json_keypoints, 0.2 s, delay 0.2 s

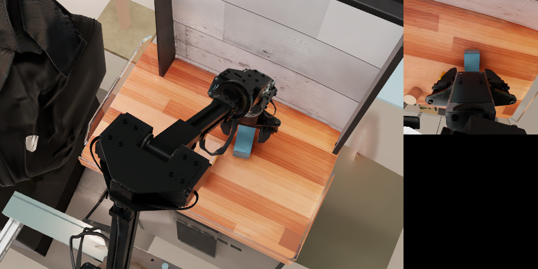R 319 -51 57, 0 0 -100, 21 -98 0, 50. Camera -17 -130 887, 33 16 -93, 42 -91 0
{"arm": {"points": [318.6, -51.5, 177.1, 311.9, -16.9, 57.2, 326.2, -85.5, 57.0]}}

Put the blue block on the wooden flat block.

{"arm": {"points": [318.6, -53.0, 176.6, 311.0, -18.0, 56.6, 326.1, -87.9, 56.6]}}
